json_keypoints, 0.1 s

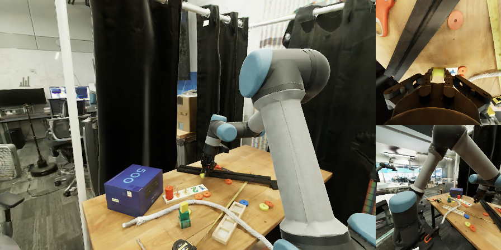R 621 -175 65, 10 24 -96, -92 40 1, 27. Camera 54 478 541, 70 -67 -25, -69 -72 -2
{"arm": {"points": [608.8, -203.9, 180.6, 642.3, -183.8, 64.8, 599.3, -165.2, 65.1]}}

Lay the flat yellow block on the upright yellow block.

{"arm": {"points": [609.9, -205.1, 200.7, 640.9, -184.0, 85.0, 604.6, -168.3, 84.9]}}
